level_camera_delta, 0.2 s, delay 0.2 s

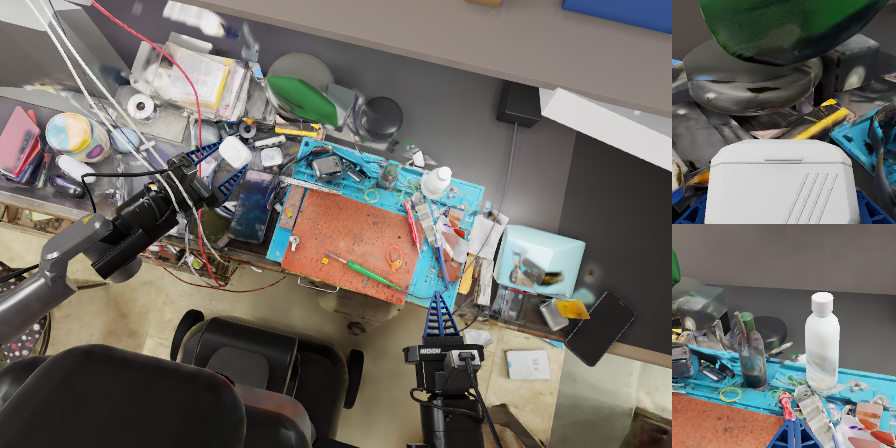R 172 766 -34, -3 27 96, 100 3 2, 0. L -199 870 233, 71 24 66, 69 -1 -73, 61. Camera 942, 1 99 12, 100 -1 0

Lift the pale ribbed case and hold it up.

R500500500500500500500 L509493474511516489458
